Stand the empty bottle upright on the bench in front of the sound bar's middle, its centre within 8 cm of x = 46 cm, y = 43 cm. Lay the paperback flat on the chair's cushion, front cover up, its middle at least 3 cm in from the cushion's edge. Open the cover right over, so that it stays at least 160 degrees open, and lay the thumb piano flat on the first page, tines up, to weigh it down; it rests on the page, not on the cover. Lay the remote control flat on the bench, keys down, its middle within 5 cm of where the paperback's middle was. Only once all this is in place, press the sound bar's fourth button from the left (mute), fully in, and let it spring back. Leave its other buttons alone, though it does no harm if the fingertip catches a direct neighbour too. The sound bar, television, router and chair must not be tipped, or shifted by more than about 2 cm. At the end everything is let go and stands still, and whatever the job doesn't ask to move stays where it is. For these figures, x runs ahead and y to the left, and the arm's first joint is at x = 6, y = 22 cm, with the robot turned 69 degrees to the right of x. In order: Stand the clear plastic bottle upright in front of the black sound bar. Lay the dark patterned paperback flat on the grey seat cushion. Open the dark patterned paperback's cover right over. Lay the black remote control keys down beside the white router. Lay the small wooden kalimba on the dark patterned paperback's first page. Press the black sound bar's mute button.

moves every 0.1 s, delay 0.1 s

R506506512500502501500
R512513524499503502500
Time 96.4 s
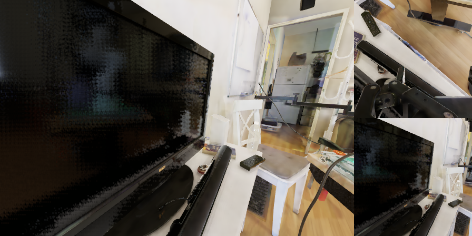C514 R563471313528594519504518402088e663392299

R518518536499505503500
R515515531500503503500
R518515533500503504500
R518516534501502505500
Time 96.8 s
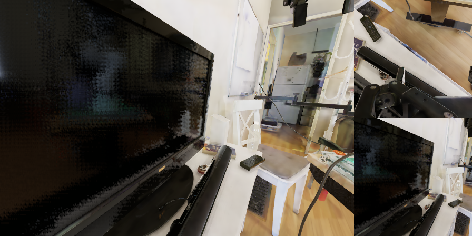C514 R566475320529595515498517401088e664393300

R521518540501503505500
R517514532501502505500
R518515533500502505500
R519516534500502505500
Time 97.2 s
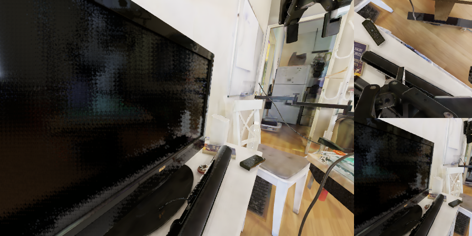C514 R571480329527595514493516402088e668394299

R521518539501503505500
R517514531501501504500
R517515531501502505500
R518516533501502505500
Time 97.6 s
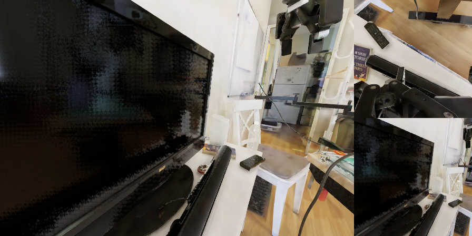C514 R575484338526596512489515402088e671394299

R520518539501503505500
R517514531500501504500
R517515532500502504500
R517516533501502505500
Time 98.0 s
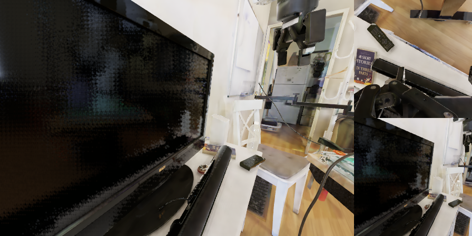C514 R581490348523597510484514402088e673395298

R520518538501503505500
R516514530501501504500
R517514531501502504500
R517515533501502504500
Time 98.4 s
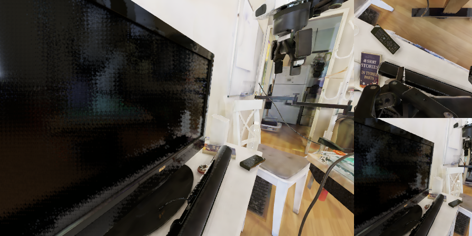C514 R586495357521597509479513403088e674395298

R519518538501503504500
R515515530500502504500
R515517531500502503500
R515518534500502503500
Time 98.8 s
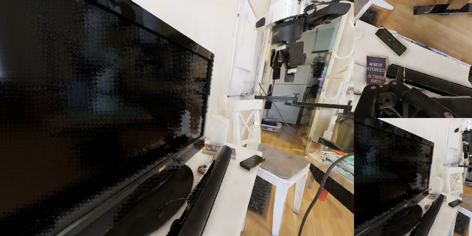C514 R591499366518598507474512404088e674395299

R518521540501503503500
R515517532501502502500
R515517533501502502500
R515518535501502503500
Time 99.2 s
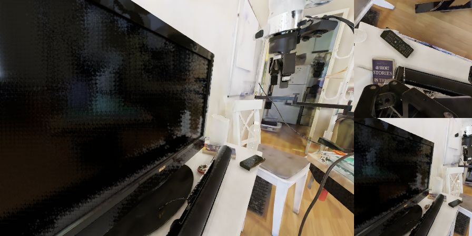C514 R596504375516598506469511405088e671394301

R518520540500503503500
R515516532
R516516534500502502500
R515516538501502502500
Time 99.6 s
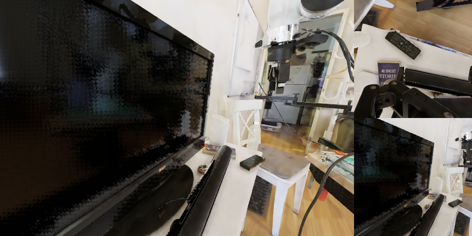C514 R600509383514599504465509407088e668393303

R517518544501503502500
R514514536
R515515538501502501500
R514516540501502502500
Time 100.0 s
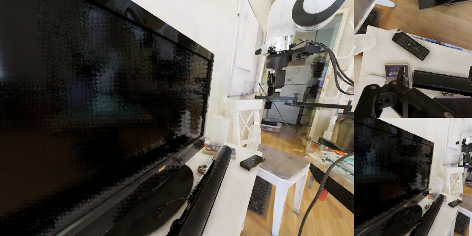C514 R605514392511599504461508408088e664393308

R517518544500503503500
R513514535500503502500
R514515537500503502500
R513516539500503502500
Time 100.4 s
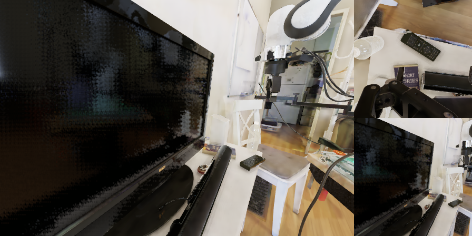C514 R610519402510599503457507410088e658392313

R516519544500504503500
R513515536500503502500
R514516538500503502500
R514517540500503502500
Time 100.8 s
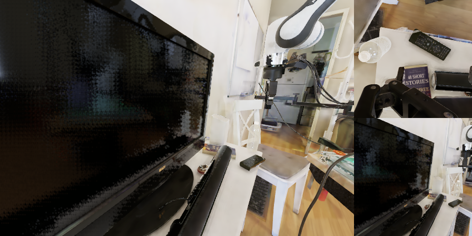C514 R615523411507600502453505412088e651393319

R517519545500504502500
R515515538
R516516540501502501500
R516518542501503501500
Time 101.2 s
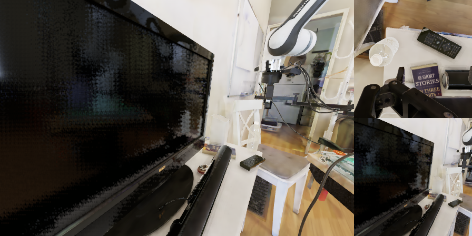C514 R619528419504600500449502414088e643395326

R518519544501503502500
R516516538
R515515535501502500500
R511512531501502501500
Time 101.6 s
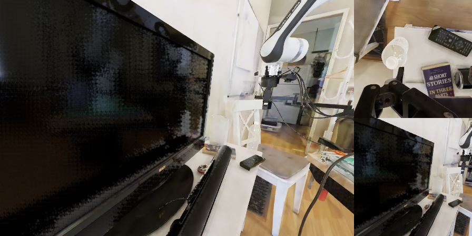C514 R624533429502600500445501416088e636398333

R508510529
R507509526
R505508522501501501500
R504507518
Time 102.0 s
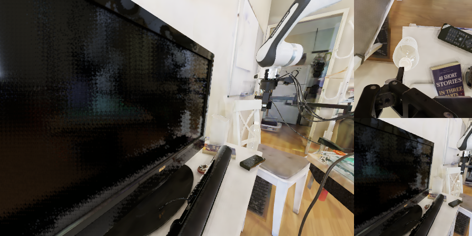C514 R627536435502600500443501418088e632402339

R503505516
R503504515
R502504515500500502500
R502504514
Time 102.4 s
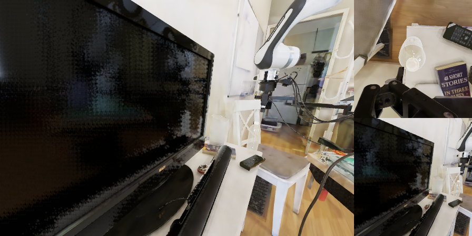C514 R628538438502600500442501418088e630404342

R502503512
R501502509
R499500506
R498499504
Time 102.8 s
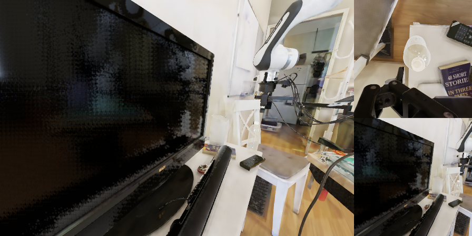C514 R630539440501600500442501419088e629405343

R498499504
R499499503
hold
hold
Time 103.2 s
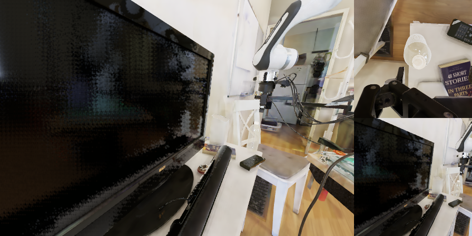C514 R629539441500600500442500418088e629405344

hold
hold
hold
R500513506500500500467
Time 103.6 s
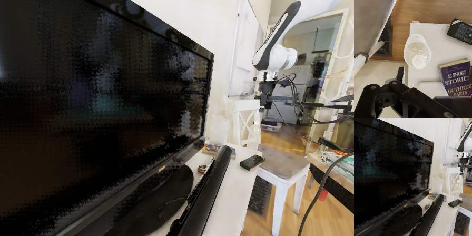C514 R629539441500600500442500418088e629406345

R500526511500500500467
R501531514500500500470
R503534516501500499480
R503532516502500498489
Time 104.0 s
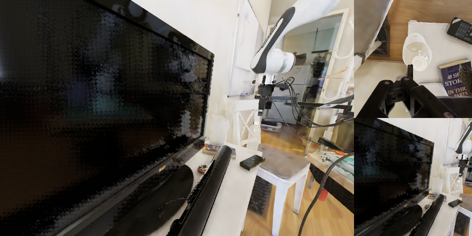C514 R628544442498600498442497418062e627409348

R503527515503500498500
R502522514503500499500
R501517511503500499500
R502513510503500499500
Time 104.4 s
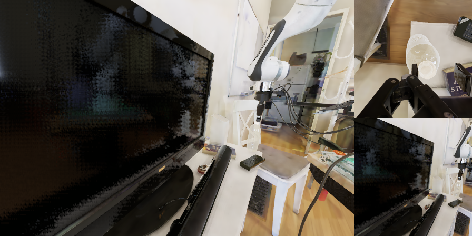C514 R629552445499600497442497418055e625414354

R502511508503500499500
R502510507503500499500
R502509506503500499500
R502509506503500499500
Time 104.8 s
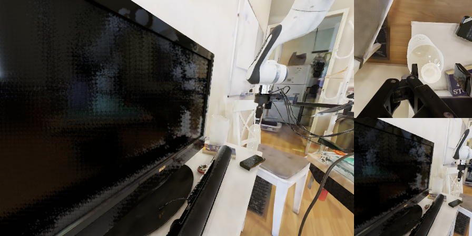C514 R629556445499600497442497419055e624416356

R502507506504500499500
R502504506504500499500
R502502506503500499500
R502500505503500500500
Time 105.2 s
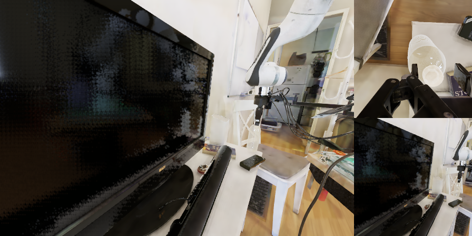C514 R629558446500600497442498419055e623417357

R502500505503500500500
R502500505503500500500
R502500503
hold
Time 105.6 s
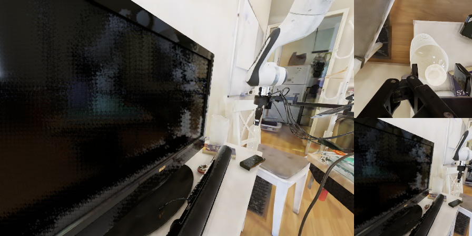C514 R629558447499600499442499418055e623418357

hold
hold
R500500498
R500500498
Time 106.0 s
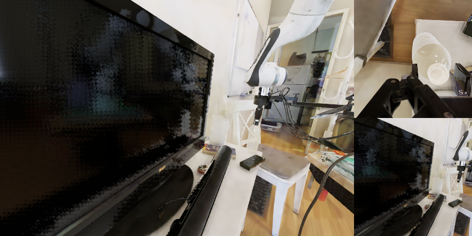C514 R629558447500600500442500418055e623418357

R500499498
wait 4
R499498499500500500460
R499498499500500500460
R499498499500500500460
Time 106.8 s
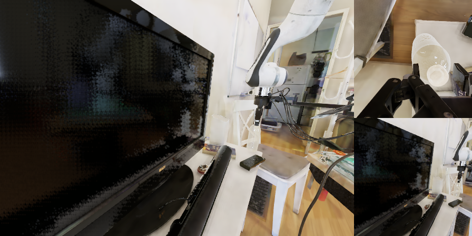C514 R629559447500600500442500418047e623418357

R499498499500500500460
R500499499500500500467
R500499499500500500471
R500500499500500500472
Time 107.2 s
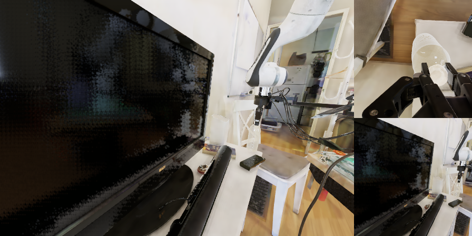C514 R629558447500600500442500418028e624418357

R500499499500500500472
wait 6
R501478494
R502456488
R494453477
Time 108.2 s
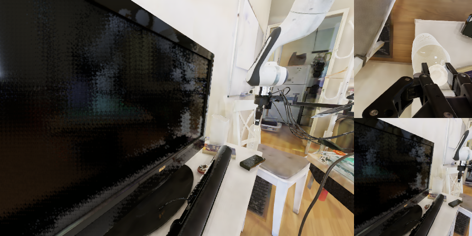C514 R629556447500600501442500418028e624416355

R484458465
R477469456
R474482453497501499490
R473489453497502499490
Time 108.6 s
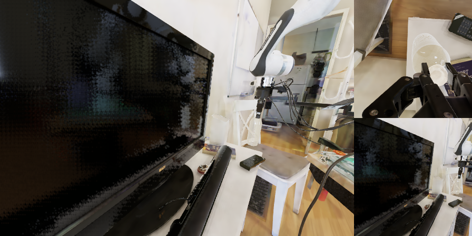C514 R624545440499600502443501418028e627407346

R473493456
R483495470
R484495472
R484496471
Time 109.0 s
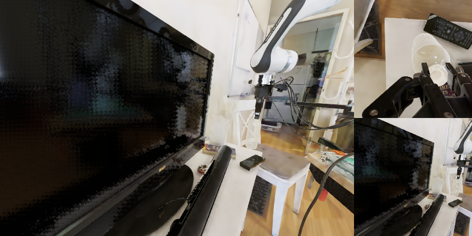C514 R615543427499600499443499418028e628403339

R479496467
R484496475
R482496474
R482496472
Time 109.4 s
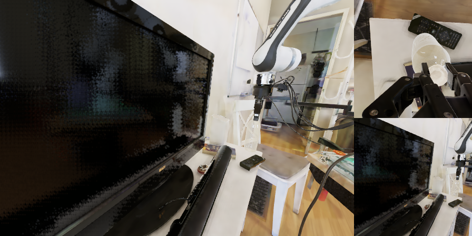C514 R608543418499600499443499418028e630400334

R479496468
R483496476
R481496474
R480497473
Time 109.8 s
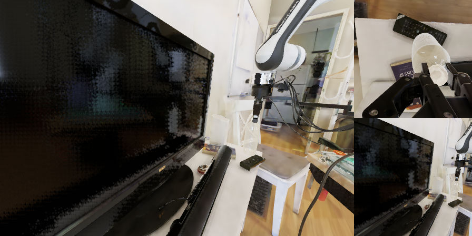C514 R601543409499600499443499418028e632398330

R476498468
R482498476
R481498475
R480498474
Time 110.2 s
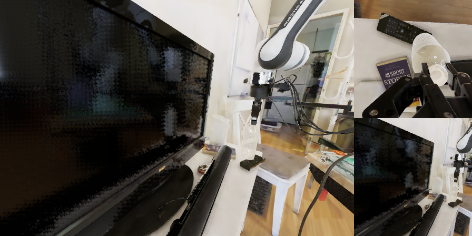C514 R594543399499600499443499418028e633397326

R476498469
R481498477
R480498475
R480499474
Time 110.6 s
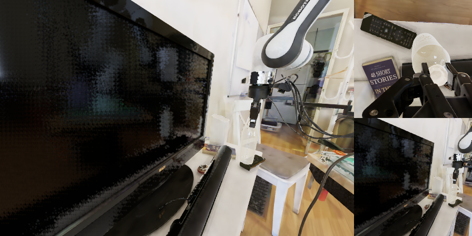C514 R587544390499600499443499418028e634396324

R477499470
R482499477
R481500476
R480501475
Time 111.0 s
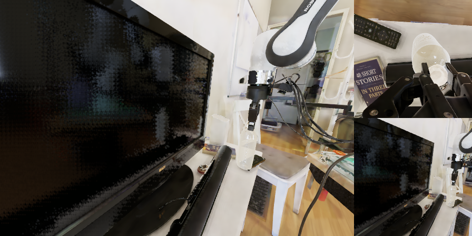C514 R580544381499600499443499418028e634395321

R477501470
R482501477
R481501476
R480502474
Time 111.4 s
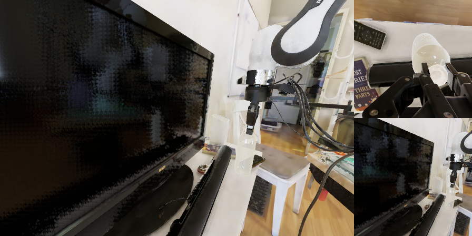C514 R574545371499600499443499418028e634395320

R476503470
R481502477
R480503476
R479504475
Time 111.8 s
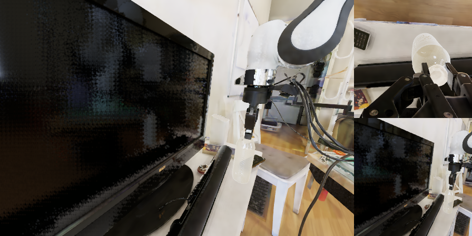C514 R567545362499600499443498418028e632395318

R476505470
R481505478
R480507477
R478509476502502498490
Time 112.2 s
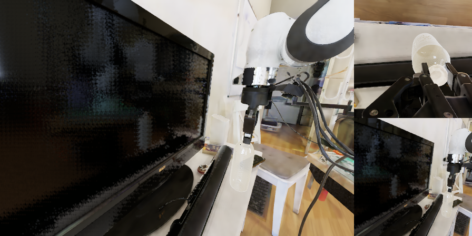C514 R561545352498600499444498417028e631395316

R474510471502502498490
R478509478501502498490
R475509478
R473509477501502498490
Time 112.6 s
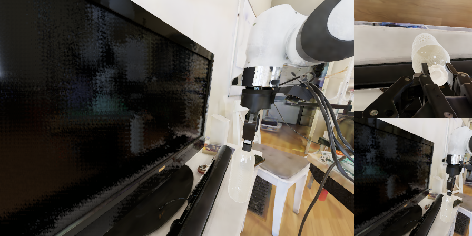C514 R556547342499600499444499417028e628395314

R468510472501503498490
R473509479501503498490
R472510477501503498490
R471511475501503498490
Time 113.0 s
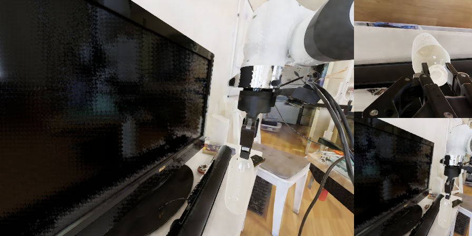C514 R550547333499600499444499417028e625396312

R469511473501503498490
R473510477
R476514481
R479517486501502498490
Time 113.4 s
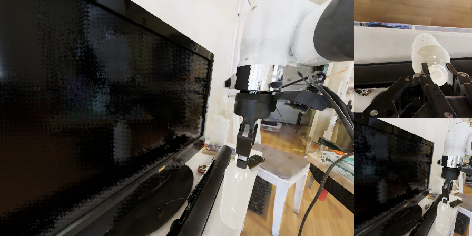C514 R544548324498600500444499417028e620397310

R481518489501502498490
R482518491501503498490
R484515494501503499490
R486515497501503499490
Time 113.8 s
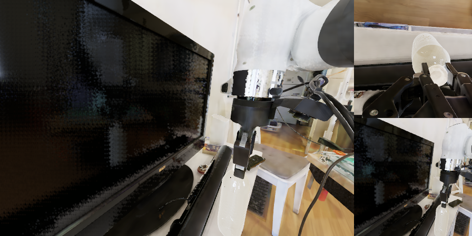C514 R541551320499600500444499417028e616399309

R488515499
R489516499
R489516499
R489516498
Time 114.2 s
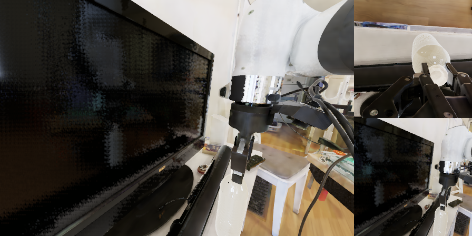C514 R539554319499600500444499417028e613401309

R489515499
R490513500
R491510500
R491508501
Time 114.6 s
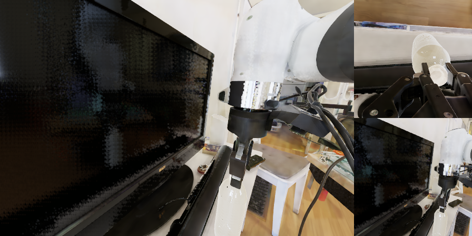C514 R539556318499600500444500417028e611402308

R492507501
R492507501
R492507501
R493507501
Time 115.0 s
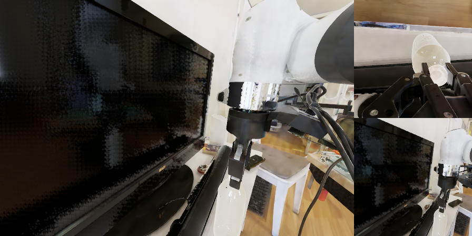C514 R538556318499600501443500418028e610402308

R496505500
R498503500
hold
R502500500
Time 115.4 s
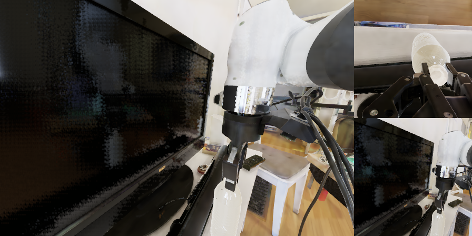C514 R536558319499600501442500419028e608404308

R503500499
R503500499
R503500499
R503500499
R503500500
R503500500
R503500500
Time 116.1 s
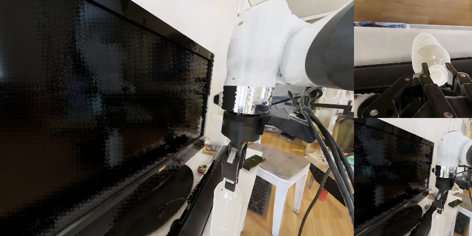C514 R536558319499600501442500419028e608404308

R503500500
R502500500499500499518
R502500500499500499518
R502500500500500499518
R499499501500500501511
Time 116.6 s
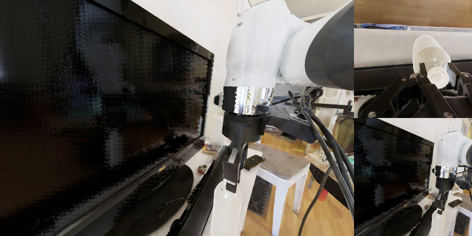C514 R537558318501600500442501419039e608404308

R497498501
R497498501
R497498501
R497498501
R497498501
R498498501
